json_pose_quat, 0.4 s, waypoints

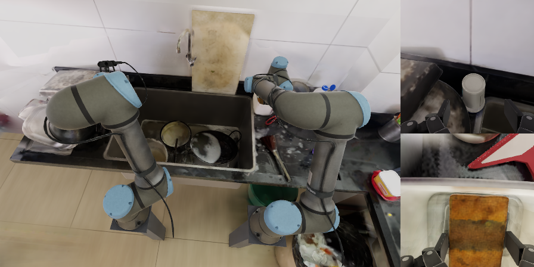R 696 -326 28, 0 0 -100, -99 -14 0, 80. L 668 524 164, 74 20 -64, 26 -97 0, 77. Camera -169 3 1008, 53 3 -85, 9 -100 2
{"right": {"position": [0.696, -0.326, 0.028], "rotation": [0.002, 0.753, -0.658, -0.001], "gripper": 0.080}, "left": {"position": [0.668, 0.524, 0.164], "rotation": [0.057, -0.898, -0.117, -0.420], "gripper": 0.077}}

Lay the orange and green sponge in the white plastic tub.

{"right": {"position": [0.694, -0.326, 0.102]}, "left": {"rotation": [0.056, -0.898, -0.117, -0.421]}}
